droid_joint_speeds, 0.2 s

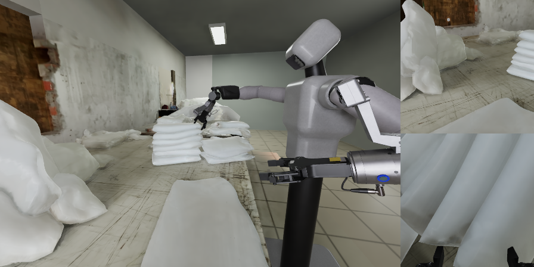R joints -76 122 72 -79 14 45 51, 587 -413 236, 48 -23 -85, 77 -36 53, 70. L joints 51 18 -69 -121 -41 20 -67, 256 420 270, 88 -39 -28, -41 -91 0, 70. Camera 350 794 426, 18 -96 -20, -98 -18 0

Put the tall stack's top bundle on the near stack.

[0.01, -0.03, 0.01, -0.20, 0.01, 0.17, -0.03, 0.00, 0.00, 0.00, 0.00, 0.00, 0.00, 0.00, 0.00, 0.00]
